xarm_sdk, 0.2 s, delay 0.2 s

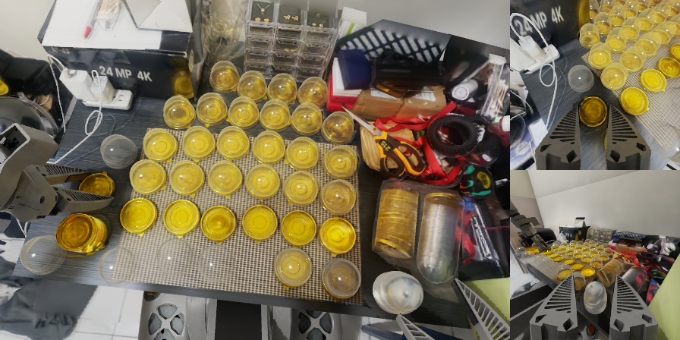R 360 -283 111, 82 42 -38, 46 -89 -1, 91. L 568 284 18, 29 -29 -91, -69 -72 1, 67. Camera 365 -18 611, 38 -2 -93, 0 -100 2
right.set_servo_cartesian([359.6, -282.7, 110.7, -179.0, -68.0, 26.2])
right.set_gripper_position(648)
left.set_servo_cartesian([568.4, 283.8, 18.0, 179.7, -24.3, -43.4])
left.set_gripper_position(478)

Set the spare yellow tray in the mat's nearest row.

right.set_servo_cartesian([359.8, -282.9, 110.6, -179.1, -67.9, 26.2])
right.set_gripper_position(649)
left.set_servo_cartesian([570.5, 284.9, 17.8, 179.9, -24.4, -43.6])
left.set_gripper_position(475)
